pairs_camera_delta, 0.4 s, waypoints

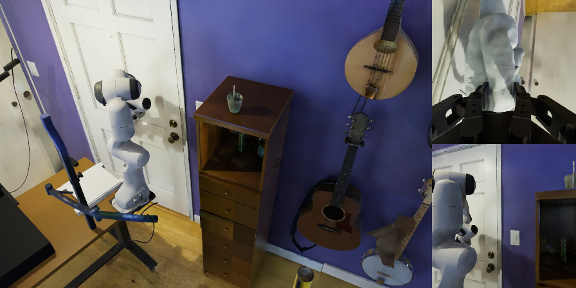R -629 -247 2191, -66 -1 75, -60 61 -51, 34. Camera 858, -1 -77 -64

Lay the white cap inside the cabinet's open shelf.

position x=+74 y=-29 z=-147 rotation rx=+7.4 ry=-13.2 rz=-3.2 grip=-34
